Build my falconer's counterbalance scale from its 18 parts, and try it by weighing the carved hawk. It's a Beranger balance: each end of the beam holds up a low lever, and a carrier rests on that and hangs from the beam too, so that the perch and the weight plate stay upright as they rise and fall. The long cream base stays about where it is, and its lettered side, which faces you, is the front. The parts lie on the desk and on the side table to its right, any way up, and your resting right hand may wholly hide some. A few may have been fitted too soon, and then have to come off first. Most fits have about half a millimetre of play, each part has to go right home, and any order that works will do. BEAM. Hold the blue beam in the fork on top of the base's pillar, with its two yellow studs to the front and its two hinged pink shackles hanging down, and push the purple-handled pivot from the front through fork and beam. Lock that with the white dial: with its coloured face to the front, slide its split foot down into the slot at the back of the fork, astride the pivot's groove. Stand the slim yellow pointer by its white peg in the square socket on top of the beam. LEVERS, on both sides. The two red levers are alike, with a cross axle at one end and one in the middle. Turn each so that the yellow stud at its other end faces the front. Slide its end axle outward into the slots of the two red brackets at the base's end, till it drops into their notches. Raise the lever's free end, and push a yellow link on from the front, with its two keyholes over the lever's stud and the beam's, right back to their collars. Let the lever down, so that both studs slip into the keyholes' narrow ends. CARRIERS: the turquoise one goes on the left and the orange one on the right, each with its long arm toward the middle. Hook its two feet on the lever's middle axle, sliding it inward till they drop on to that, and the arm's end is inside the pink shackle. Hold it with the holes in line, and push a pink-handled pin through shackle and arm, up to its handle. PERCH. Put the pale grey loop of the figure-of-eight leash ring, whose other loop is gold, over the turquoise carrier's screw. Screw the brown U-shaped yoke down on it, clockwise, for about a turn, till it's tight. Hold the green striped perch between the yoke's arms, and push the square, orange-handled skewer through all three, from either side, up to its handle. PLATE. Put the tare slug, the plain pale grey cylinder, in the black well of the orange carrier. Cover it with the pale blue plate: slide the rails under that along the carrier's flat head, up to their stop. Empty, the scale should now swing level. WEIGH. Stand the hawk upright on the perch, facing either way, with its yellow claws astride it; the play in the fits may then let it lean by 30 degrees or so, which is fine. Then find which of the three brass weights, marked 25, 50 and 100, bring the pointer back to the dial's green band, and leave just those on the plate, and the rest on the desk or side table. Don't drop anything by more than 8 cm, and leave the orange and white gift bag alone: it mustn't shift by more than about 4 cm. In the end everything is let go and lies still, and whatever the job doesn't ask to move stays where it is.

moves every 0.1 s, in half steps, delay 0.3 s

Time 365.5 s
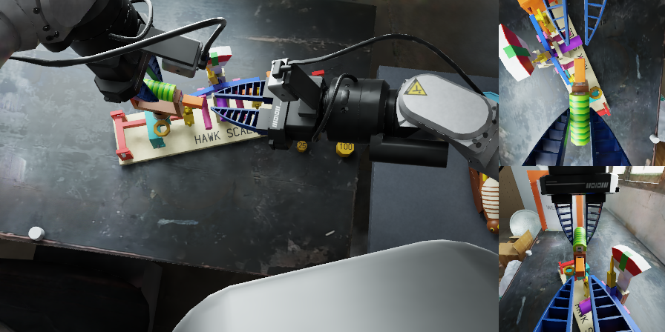C573 R488679331405526519519500598018e602636276 L466678335521598495481499402024e436595277

hold
hold
R489502501500500500509
R478504503500500500509
R473506504500498500506
R475508505
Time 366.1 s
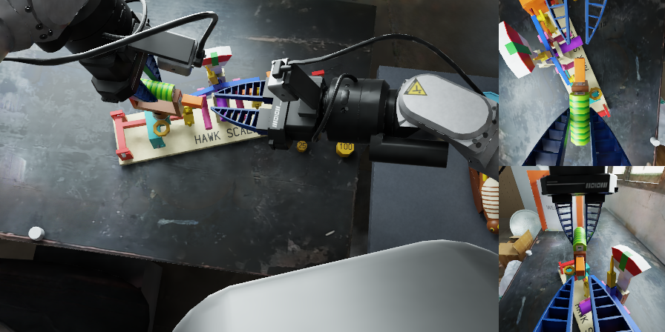C573 R488679331405525519519500598020e602637276 L466678335524597494481499402024e435596277

R482506503
R487506502
R489506503
R487506502
R491506501
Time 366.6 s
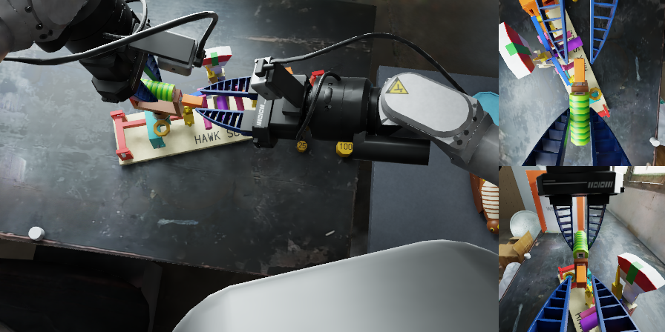C573 R482679332405525518519500598027e598638278 L466678335524597494481499402024e435596277

R493506502
R491506503
R493504502
R496504501
R496506501
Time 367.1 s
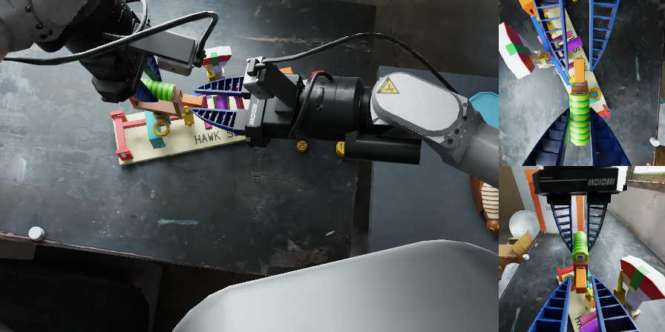C573 R480680333405525518519500598027e596639279 L466678335524597494481499402024e435596277

R496504501
hold
R499504502501500498473
R502504501501500498473
R502502501501500498485
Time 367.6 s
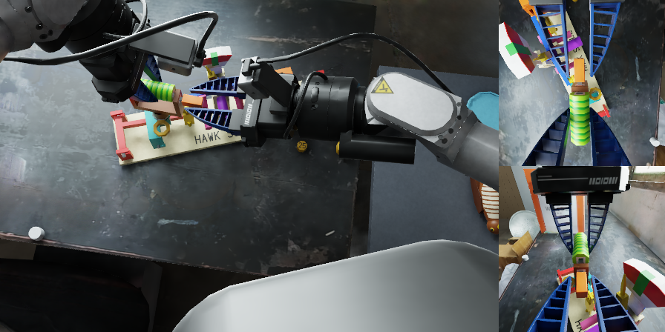C573 R478680333405525518519500598027e595639280 L466678335524597494481499402024e435596277

R502502501501500498487
R502502501501500498487
R502502501500500500487
hold
hold
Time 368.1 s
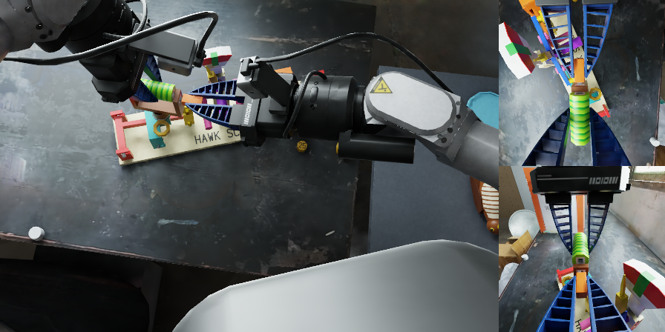C573 R478681333405525518519500598014e595639280 L466678335524597494481499402024e435596277

hold
hold
R502500501499500502490
R504500499499500504490
R506500500
R507500498499502504490
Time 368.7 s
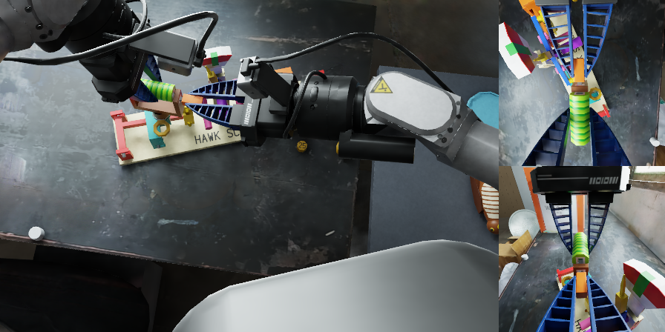C573 R478681333405525518518499598014e595639280 L466678335524597494481499402024e435596277

R507498498
R509498497
R511498497
R511498499
R511498499
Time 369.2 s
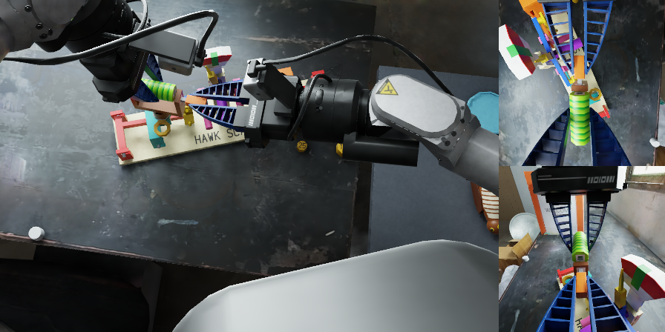C573 R480681333405523519519501598014e595640278 L466678335524597494481499402024e435596277

R511498497
R509498499
R509498499
R511498497
R513498498
